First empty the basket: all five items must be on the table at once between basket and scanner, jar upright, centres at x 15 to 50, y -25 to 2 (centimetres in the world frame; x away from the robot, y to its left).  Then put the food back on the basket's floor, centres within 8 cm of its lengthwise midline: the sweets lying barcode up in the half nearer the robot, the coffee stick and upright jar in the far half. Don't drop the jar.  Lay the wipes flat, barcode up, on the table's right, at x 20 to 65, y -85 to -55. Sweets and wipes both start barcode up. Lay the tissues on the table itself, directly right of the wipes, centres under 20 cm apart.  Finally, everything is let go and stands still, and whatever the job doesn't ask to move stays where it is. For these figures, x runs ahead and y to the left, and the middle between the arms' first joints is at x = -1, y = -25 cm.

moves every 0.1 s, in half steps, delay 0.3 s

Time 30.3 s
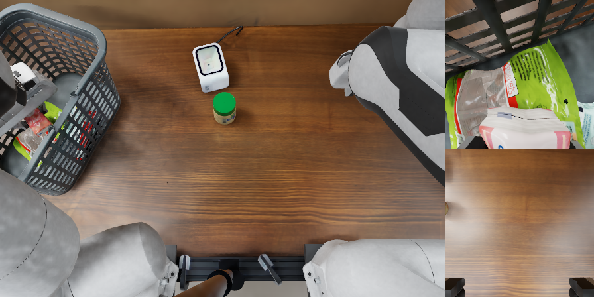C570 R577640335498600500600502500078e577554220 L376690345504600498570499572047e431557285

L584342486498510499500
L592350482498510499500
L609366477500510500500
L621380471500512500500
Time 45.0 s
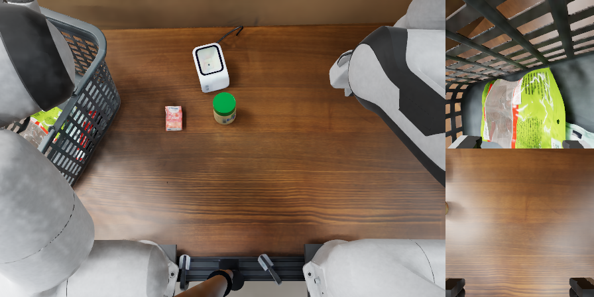C570 R577640335498600500600502500078e577554220 L378686354470589465551546573058e441562297

L492576521504496488500
L489564512504498491500
L488552506506500492500
L493534507506500492500
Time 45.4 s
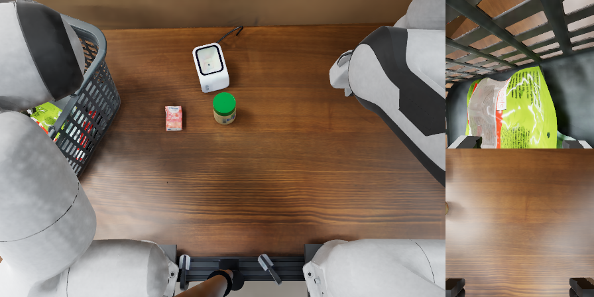C570 R577640335498600500600502500078e577554220 L378696355473589463549546574058e440568303

L495528504507500490500
L497522505507500490500
L498522503507502490500
L499524502507502490500
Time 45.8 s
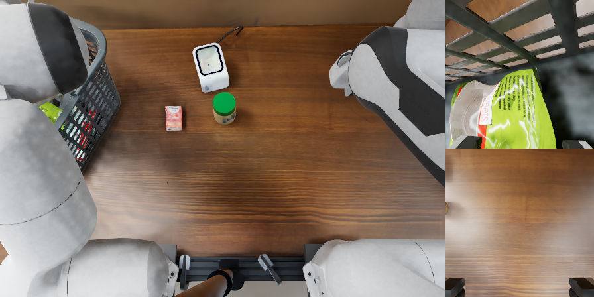C570 R577640335498600500600502500078e577554220 L376703355473588462548547574058e439572308

L499526502507502490500
L500526500507502490500
L502522501507502490500
L502516504507502490500
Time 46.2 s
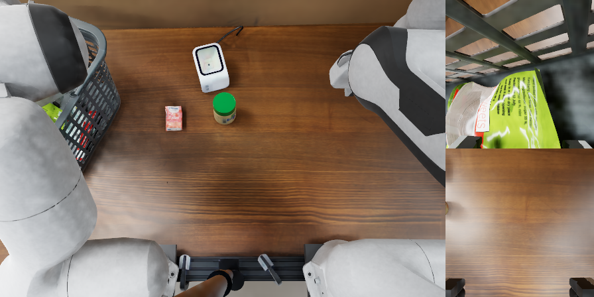C570 R577640335498600500600502500078e577554220 L375705354473589462548546574058e438573308

L504512505507502490500
L505510506507502490500
L505508506507502490500
L505508506507502490500
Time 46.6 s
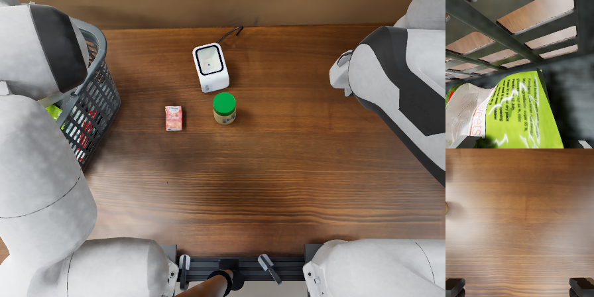C570 R577640335498600500600502500078e577554220 L374706353473589462548546574058e437574309

L505508503505500493500
L503506502503500495491
L503502502502500497491
L505502503501500498483
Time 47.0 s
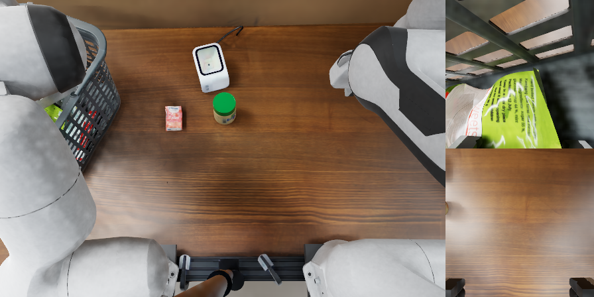C570 R577640335498600500600502500078e577554220 L374707354475590464549544575058e437575309

L506502502501500498483
L507502500500500500483
L506506495500500500484
L502504494500500500491
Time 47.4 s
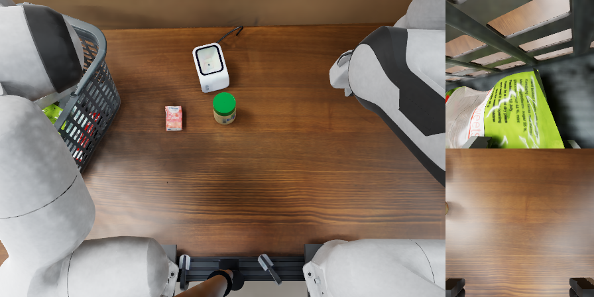C570 R577640335498600500600502500078e577554220 L374707354476590465550543575043e436575309

L502502494500498500485
L500502493500498500486
L500502493500498500491
L500502493500498500491
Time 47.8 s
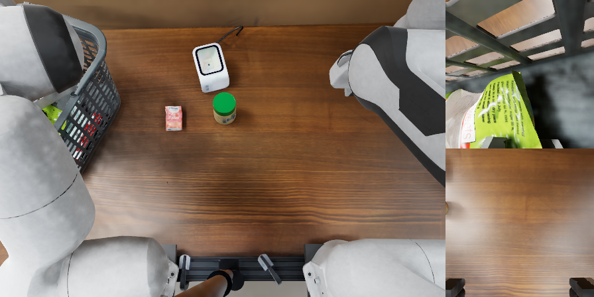C570 R577640335498600500600502500078e577554220 L375707355476591465551542575021e436575309

L500502493500498500491
L502502494
L501502496
L501502496
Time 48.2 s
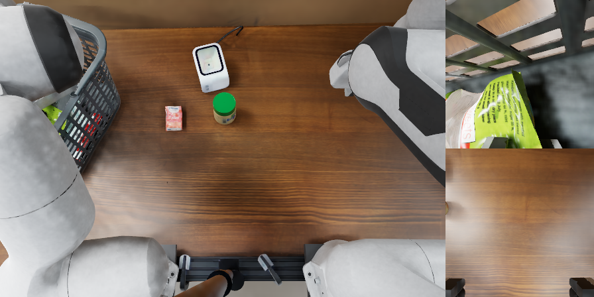C570 R577640335498600500600502500078e577554220 L375707355476591465551542575020e436574309

L501502496
L501502496
L501502496
L501502496
L501502496
L501502496
L501502496
L501502496
L501502496
L506482495
L511462491
L517440490
L521418488
L523384492499498502490
L524356490498496503490
L528330485498494506490
